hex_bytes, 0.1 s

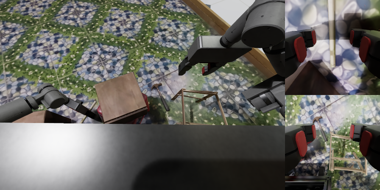R 269 591 420, 1 96 28, 100 0 -1, 106. L -419 993 323, 4 100 8, 87 0 -49, 106. Base. Camera 653, 0 90 43, 100 -1 0

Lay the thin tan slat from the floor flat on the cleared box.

8008008008008008000077FD80080C800800800001800800800
